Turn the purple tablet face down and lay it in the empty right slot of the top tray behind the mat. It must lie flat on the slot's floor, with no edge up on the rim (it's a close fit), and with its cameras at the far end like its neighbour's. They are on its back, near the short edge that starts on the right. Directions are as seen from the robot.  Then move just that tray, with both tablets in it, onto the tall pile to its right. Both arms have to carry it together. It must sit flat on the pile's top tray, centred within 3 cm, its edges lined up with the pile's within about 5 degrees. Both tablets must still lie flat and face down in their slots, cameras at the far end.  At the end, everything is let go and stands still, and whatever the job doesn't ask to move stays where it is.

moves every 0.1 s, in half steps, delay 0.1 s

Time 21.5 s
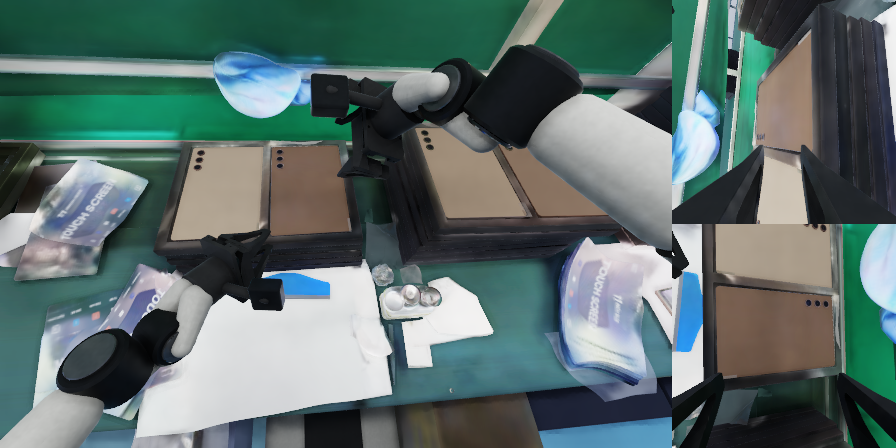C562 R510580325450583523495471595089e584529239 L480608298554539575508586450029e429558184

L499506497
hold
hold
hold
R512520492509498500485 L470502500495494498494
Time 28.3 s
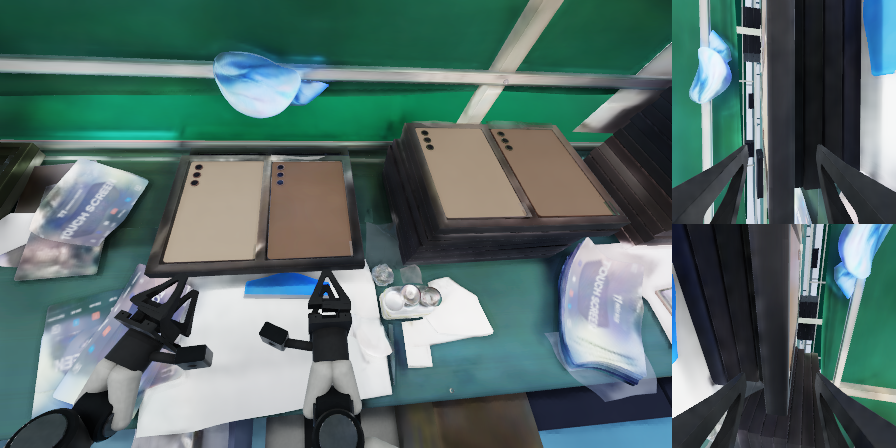C562 R507621283494521598499402521054e571580200 L445623282535522591502597476055e431565170

R497504497
hold
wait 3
R500502509 L498500510
R498504519 L498500519
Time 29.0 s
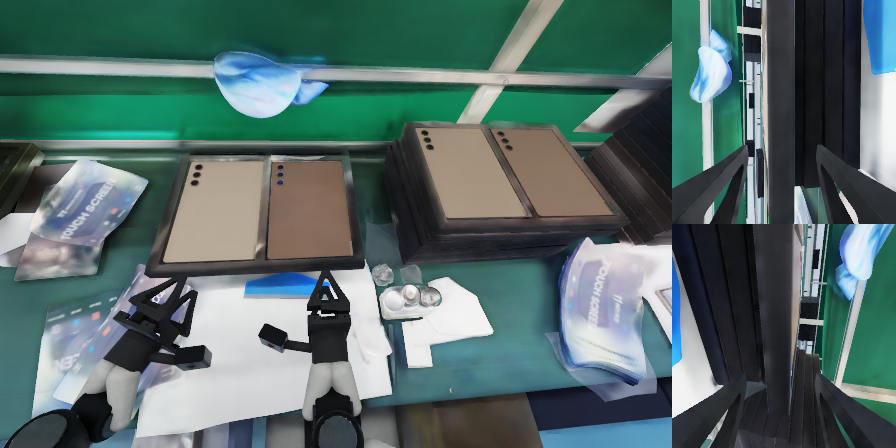C562 R506622283494522597499402522054e571580200 L444624281535522591502597475055e432566171

R500506535499500497500 L500502535e528530517
R500502548e477506498 L506500546e537538525
R502496560e473508497 L502506549501498498496
R500500553 L504504550
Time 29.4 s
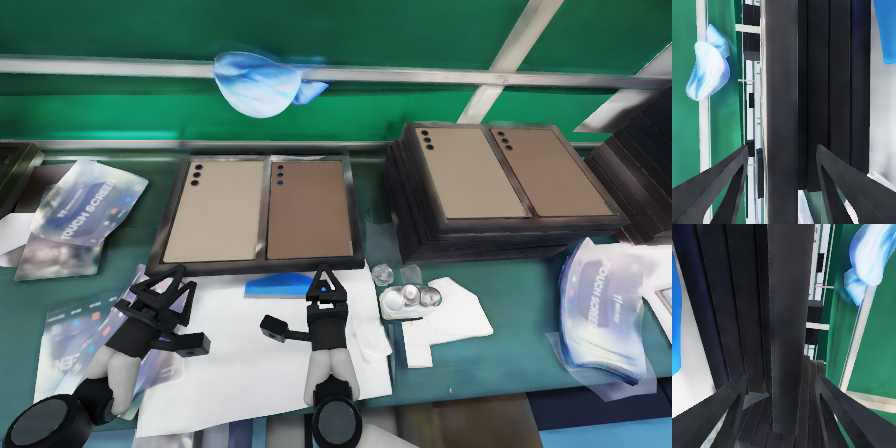C562 R507623291494522597497402522054e568580201 L442624288534522591502597476054e436569175

R494506539498500499493 L503494552500500500494
R497496545500500500493 L508492550e531520538
R504472541503502499487e488502501 L508480532498500499489e526520510
R504450530504502500491e501504494 L505466518498498499490
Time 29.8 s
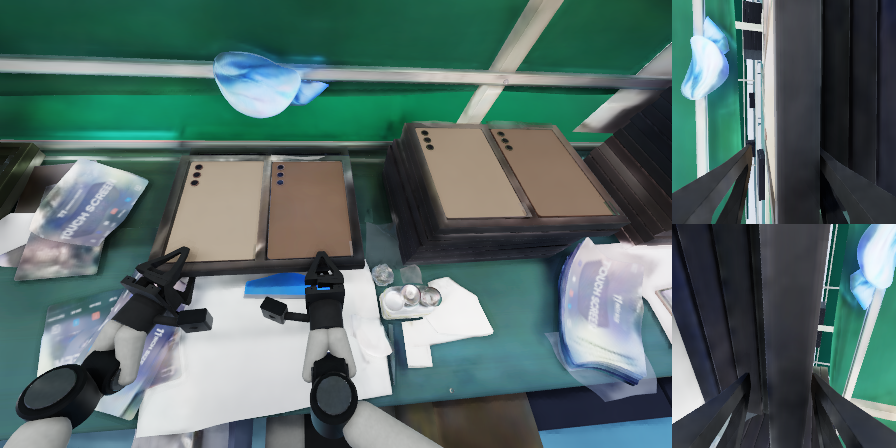C562 R506624297493524597496403524044e565581202 L441623296534523591501597475044e439571180

R499444513503502503486 L509448510503500499485
R499446506502500501491 L501444512503500499491
R500462504503500499465 L500460511503500499465e505506489
R506476511505502498470 L500476509504500500470e510508498
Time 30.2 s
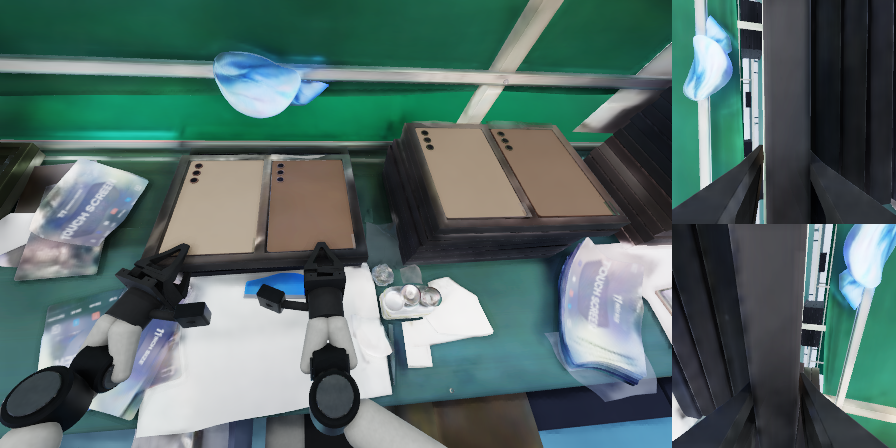C562 R504616298492525596499403525021e566581202 L442617297534524591501597474020e440572177

R509490509505502498479 L501490507503498499480
R509490509504504500479 L501488507503498499480
R507490508503502499479 L501488507503498499480
R506490507 L502490505
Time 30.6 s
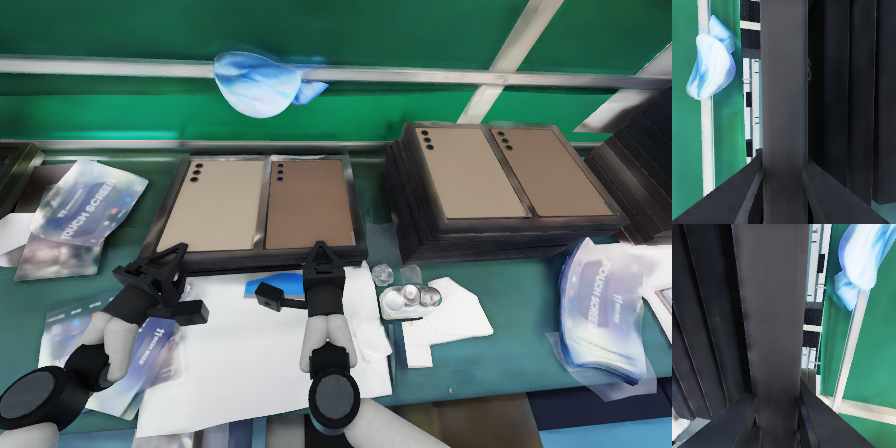C562 R504616298492525597498403525021e567580202 L442617297534524591501596474020e440573177

R506492507 L502490505
R506492505 L502490505
R505494504 L502492505
R503496503 L500492504
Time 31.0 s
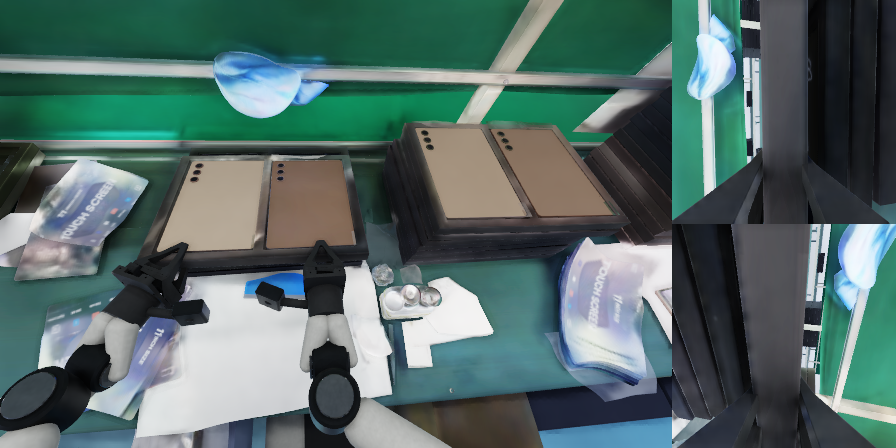C562 R504616298493525597498403525021e567580203 L442617297534524591501597474020e441573176

R503496503 L500494504
R503496503 L500494504
R502498501 L498494504
R502498501 L498494504
L498496504
R502476496504502500490 L498472499504502502490
R502456490 L501452494506502501490
R508424486508500501490 L503420488510500502490
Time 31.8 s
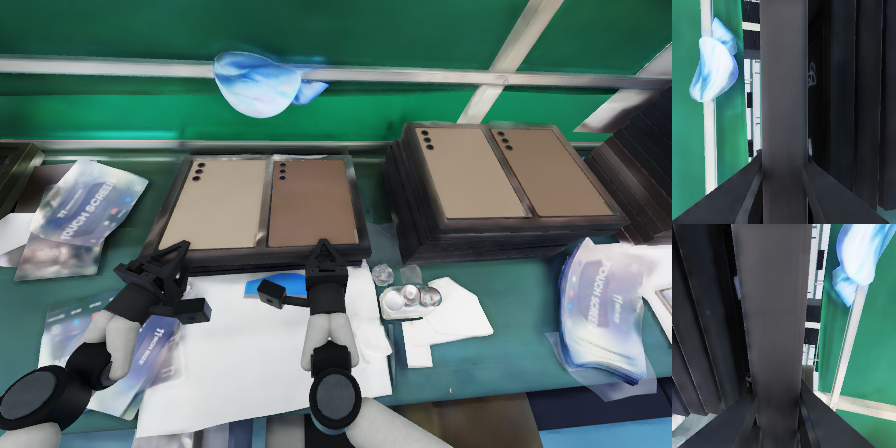C562 R506613298496524597498403524021e569580203 L444613297536523591501597475020e440573174

R510406483510498502490 L505402485510498502490
R538402489513498501490 L541400487510502502490
R559410496511498500490 L569412492509502500490
R587430502510498498490 L595436494507502499490
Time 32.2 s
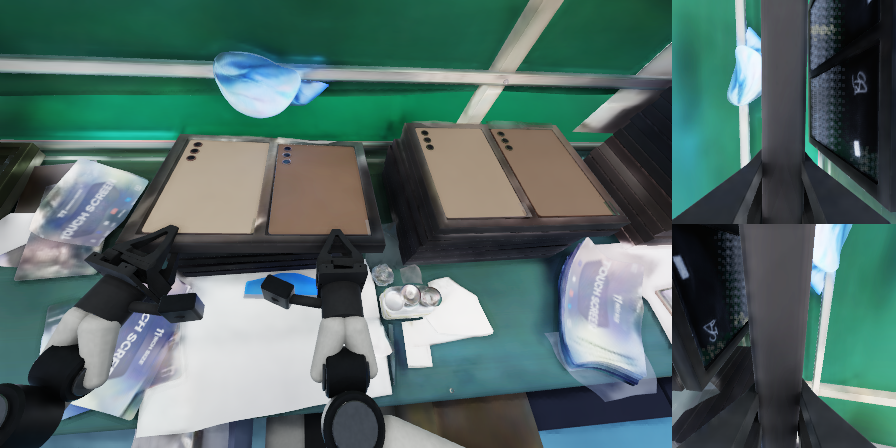C562 R514595296496519598501402519022e581576203 L451594296535518592499598481021e440573167

R593442502507496499490 L597448498
R606468503 L613466502
R614480509 L618478505
R617490508 L622488506e528518515
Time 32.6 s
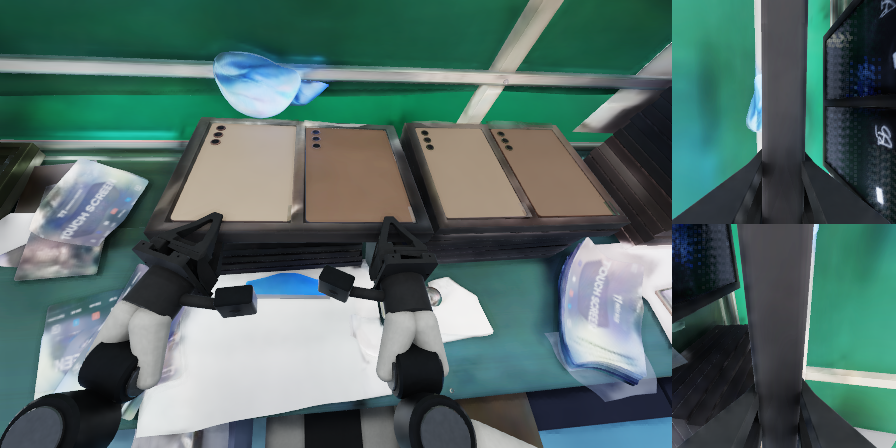C562 R535588297495517598500401517022e599569200 L472587296534517593501598481021e445577165

R618494507 L622488506e528516521
R619492509 L620484510506502501490
R618492511 L621482513506502501490
R617490517 L621484519506502501490
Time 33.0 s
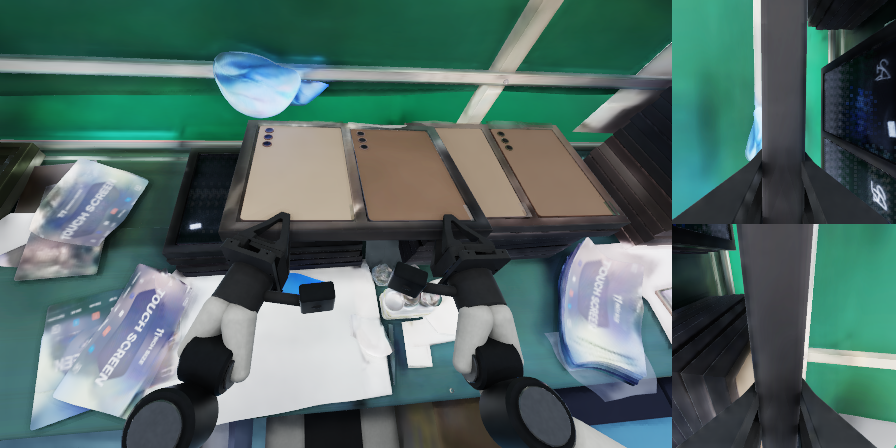C562 R558587299495517598500401517022e614560193 L495587298534517592501598481021e452581169

R616494519 L619484523e545514551
R616492525 L619484529504502502490e548510559
R613490531501500498490 L616480534
R614484540 L615478541502502501490
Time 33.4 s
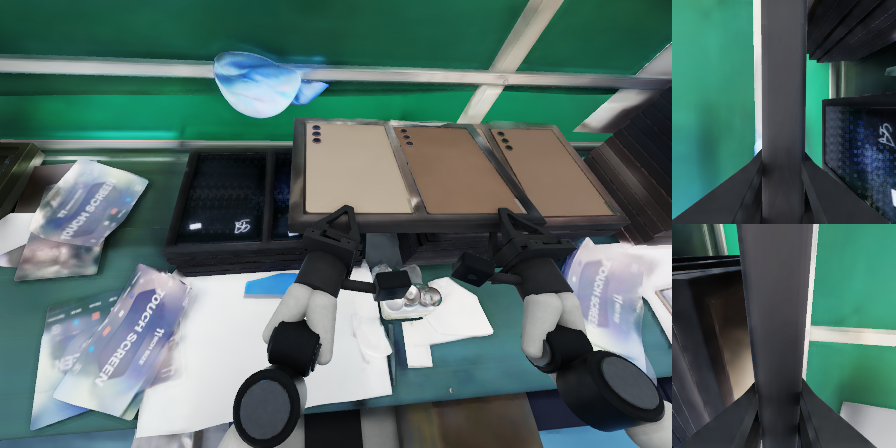C562 R581588303495518598500402518022e623551189 L518587303535518592500598480021e463584179

R613482546501498498490e518474495 L614476544
R611482545e512486492 L613474546
R611484541500500500490 L614474544504500502490e569484575
R609490536 L615478536502500501490e567478571
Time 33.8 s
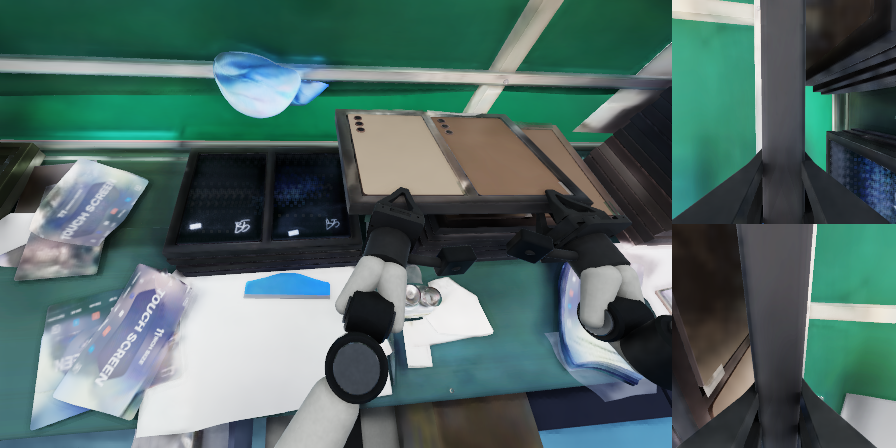C562 R603586312495520598500402520022e626546189 L540587311535520591501598478021e478583192

R607480535500500500490e502496505 L609470536502498501490
R606470532501500498490e500502504 L611460532
R610470527 L612458528506500501490
R590482520500500500490 L594468520
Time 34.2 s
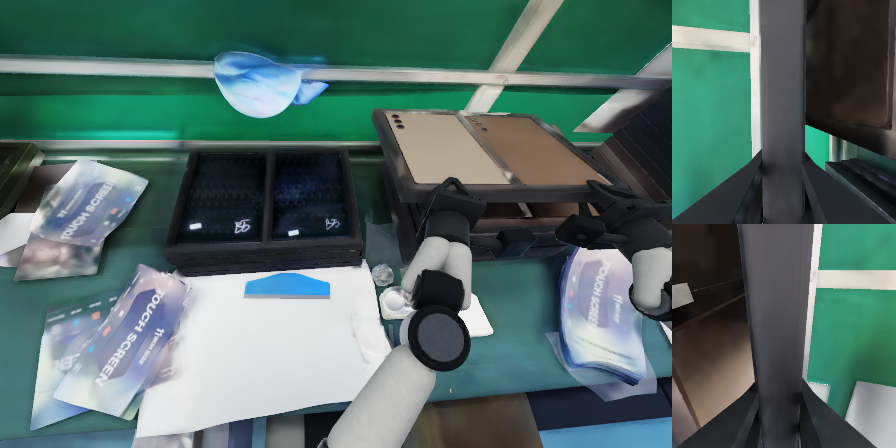C562 R625585317495523597499403523022e627545191 L562586317535523591501597475021e491579202

R569480518 L574468516506500501490
R537474514 L539462511509498500490e526478525
R513476510e495510502 L517464506510498502490e508488517
R502484505e497510497 L505470504510500502490
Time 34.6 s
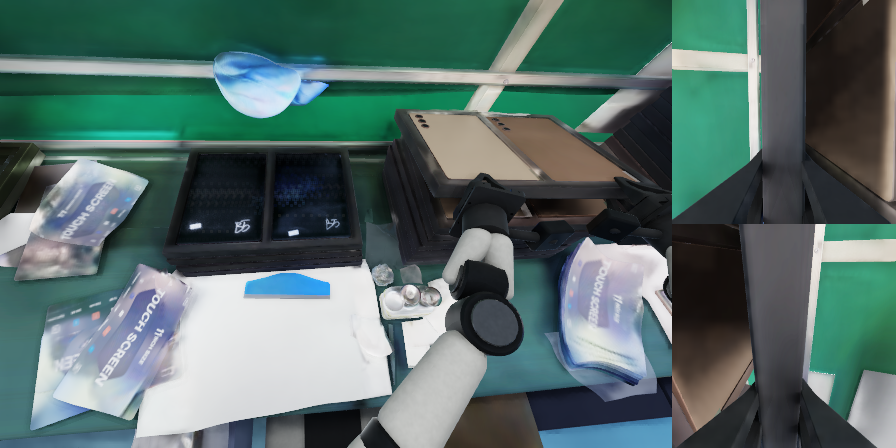C562 R633584319495524597499403524022e626544193 L570585319535525590501596473021e499575207

R502490501 L504478500508500501490
R503492499 L505480498508500501490
R502492501 L505480498508500501490
R502492501 L504482502508500501490
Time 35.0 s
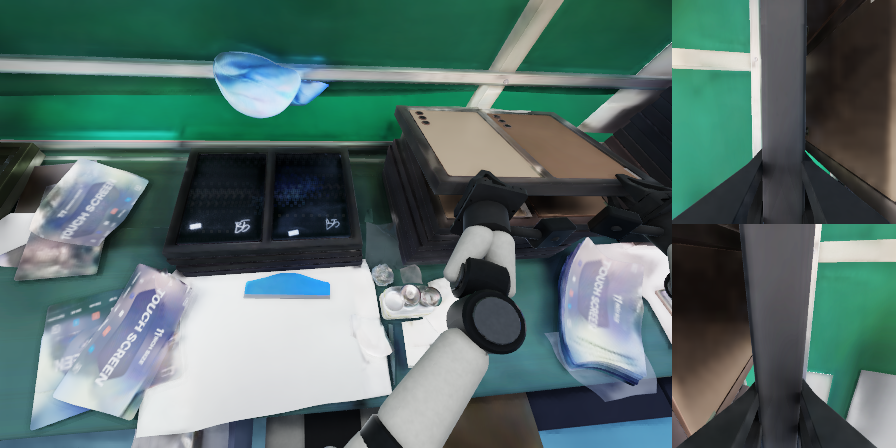C562 R633584319495523597499403523022e626545192 L570584319535524591500597474021e498575208

R502494501 L502484501506500501490
R502494501 L504488502
L504490500
L503492499
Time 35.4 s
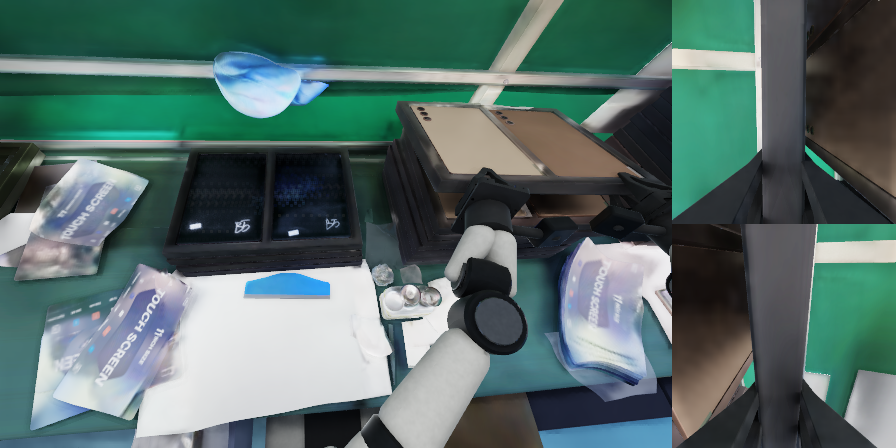C562 R633583319494522597499403522022e626545192 L570583319534522591500597476021e499575208

L503496499
L503496499
L503496499
L503496499
hold
R515506491 L516502488
R529510484500498500490 L529506478500498500490
R524526485 L528522477
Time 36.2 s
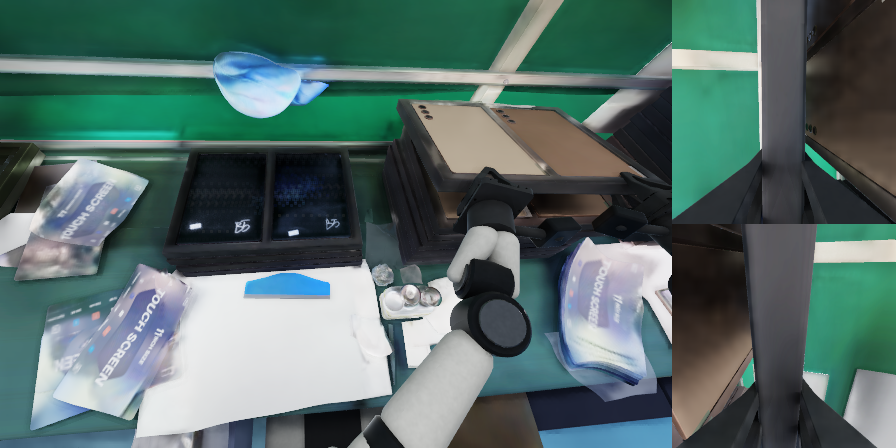C562 R635582318493521597499402521022e626546192 L572582317533521592500597478021e499575207

R514540489 L515538485
R503548493494500499514e483538499 L504546491494500499514
R502548495489500500500e483534499 L502546495488500497505
R500542496488500501518 L502544495486500496519
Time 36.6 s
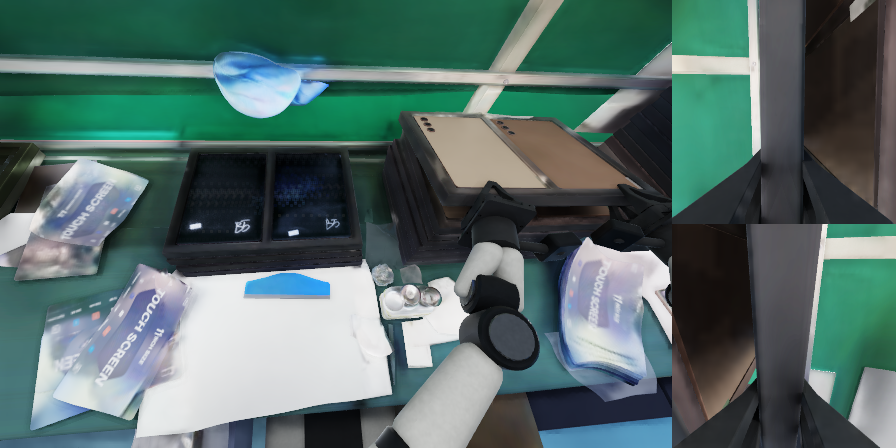C562 R639587317495522597497403522033e624549192 L574587315533521592500598478029e502575206

R489558491483498503509 L502560490481502498512
R486554478486498502500 L501566474481502498508
R483546468489496504500 L499560462481502498500
R486538459491496505500e503514464 L499552453483502499500
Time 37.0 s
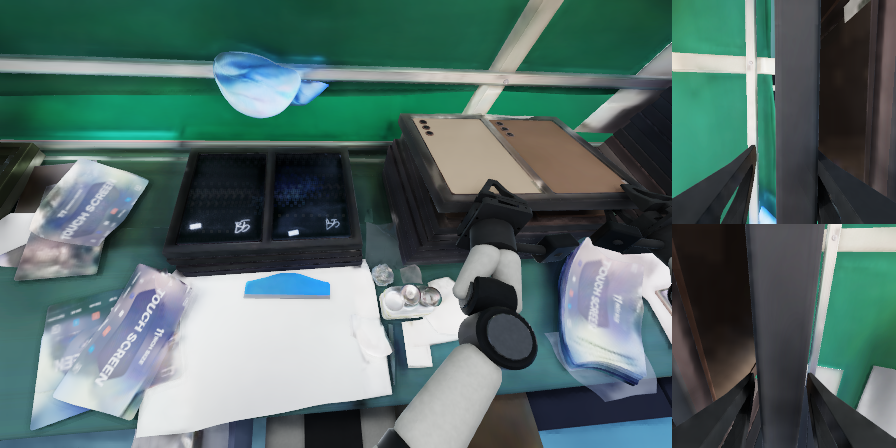C562 R639592315494528596496404528041e624550191 L574589314533522592502597476042e501576205

R494530456494498504500e504514458 L496552450484502502500e476518476
R490530445494498504500 L493548442484500502500e469520471
R486534433493498506500 L493548433484502502500
R494516425492500503508 L491530426484502502507
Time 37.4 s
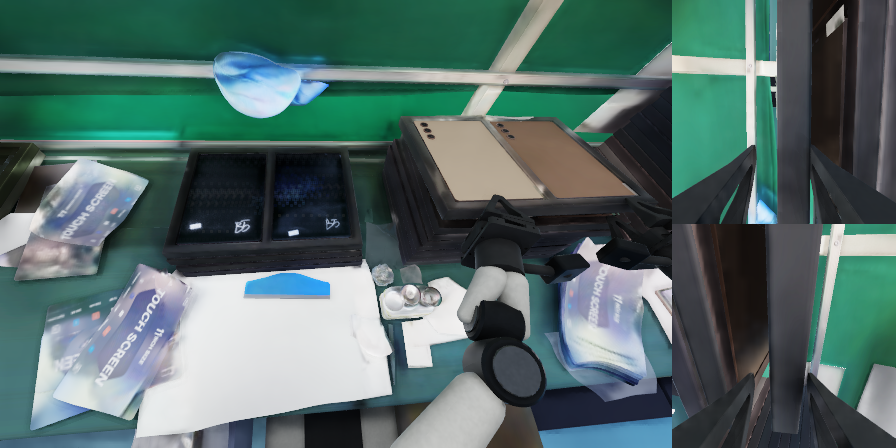C562 R640591307494527596496404527041e626550182 L574588305534522592503597475042e497579200

R492500424492498503508 L490518423485500504507
R490502434491498505511e486526424 L491526437480500504511
R489518440489498506507e475538434 L488546449478502505508
R489528460490500509500 L489562466477502507505
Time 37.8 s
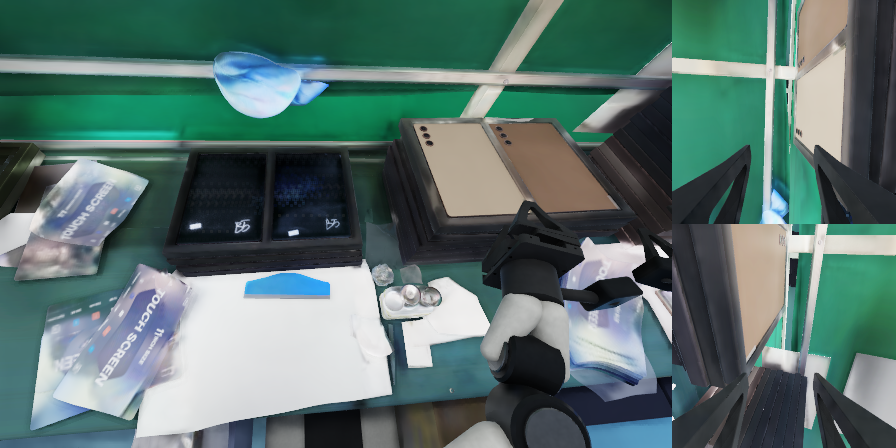C562 R640584297494527596495404527054e626550171 L573577295534519592505598478054e493581196

R492528479493500506500 L494568480480502506500
R489524491494498504500 L493572486480500506500
R488520492496498505500 L495572487480500506500
R491520491496498505500 L495572487482500507500
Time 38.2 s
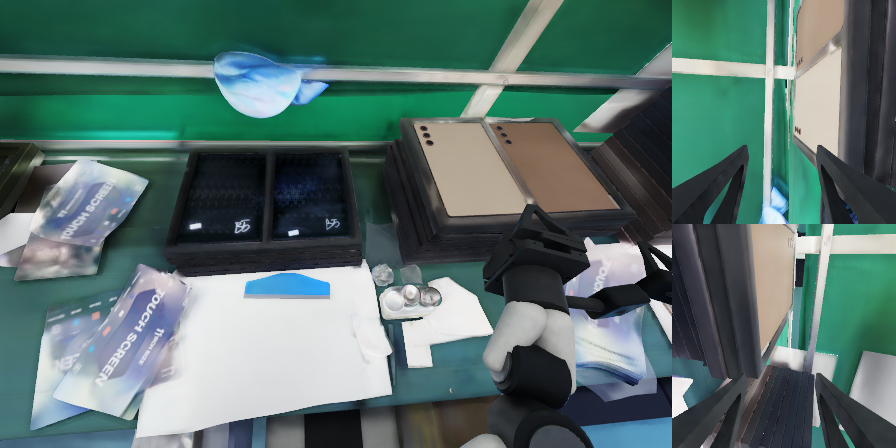C562 R641585295495528596497404528054e624553167 L573577294534519592505597478054e492581195

R490520493496498505500 L497572488482502507500
R494514495 L496554489485502504500
R495512496 L499534493490502502500
R497510497 L499516497
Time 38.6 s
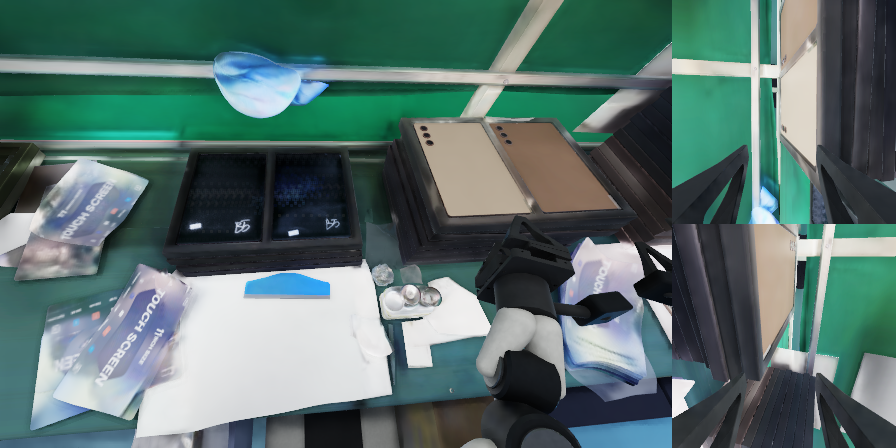C562 R640586295494529595497404529054e624553167 L573583292534526591502596472054e491582194

R497508497 L500510500
R499504497 L500508500
L500504500
hold
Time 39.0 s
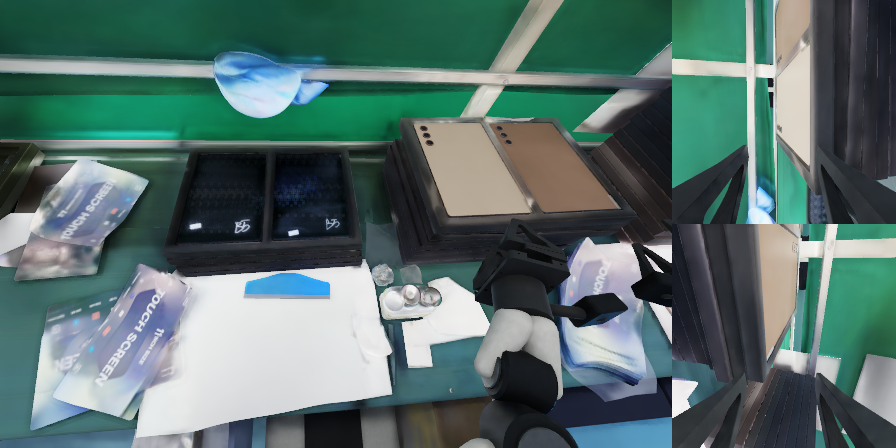C562 R640587294493530595497404529054e624553167 L573585292534527590502596471054e491582194

hold
hold
hold
hold
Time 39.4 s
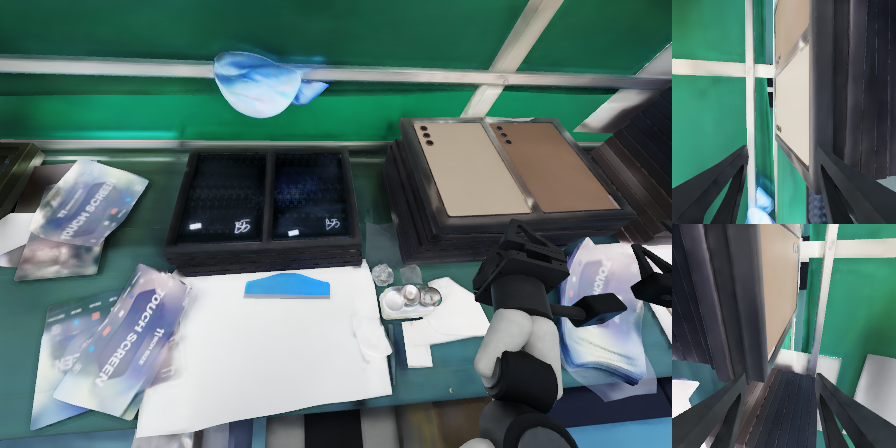C562 R640587294493530595497405530054e624553167 L573585292534527590502596471054e491582194

hold
hold
hold
hold
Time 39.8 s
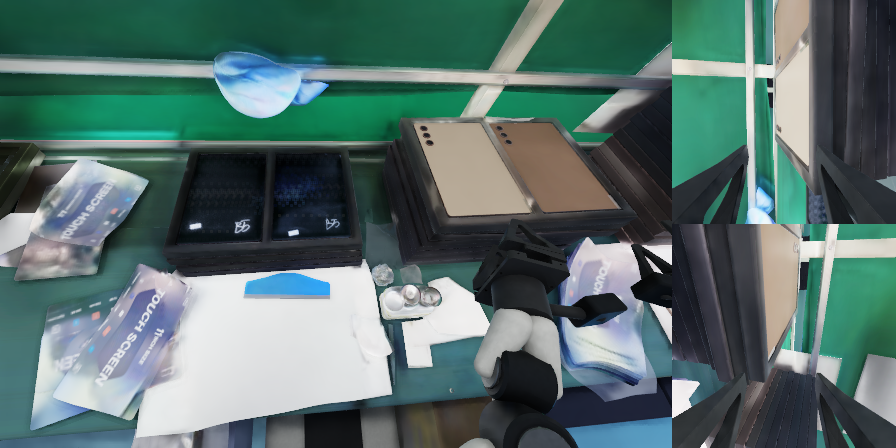C562 R640587294493530595497405530054e624553167 L573585292534527590502596471054e491582194

hold
hold
hold
hold
